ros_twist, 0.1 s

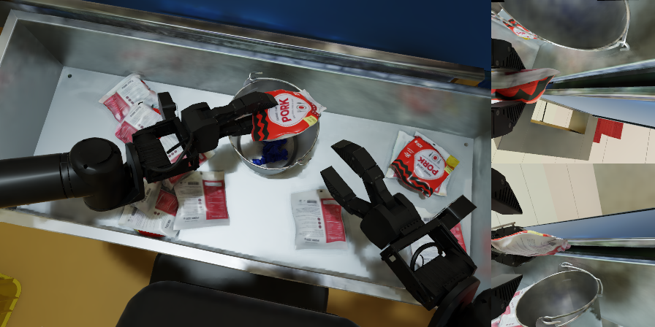R 352 -118 373, 69 67 -27, -34 -2 -94, 78. L 440 10 332, 54 -81 -24, 36 -4 93, 35. Camera 159 3 991, 24 5 -97, 19 -98 0

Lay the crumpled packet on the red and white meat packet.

right_twist: {linear: {x: -0.002, y: 0.000, z: 0.008}, angular: {x: 0.12, y: -0.03, z: -0.02}}
right_gripper: {position: 0.078}
left_twist: {linear: {x: 0.007, y: -0.024, z: 0.001}, angular: {x: -0.07, y: -0.04, z: 0.01}}
left_gripper: {position: 0.023}
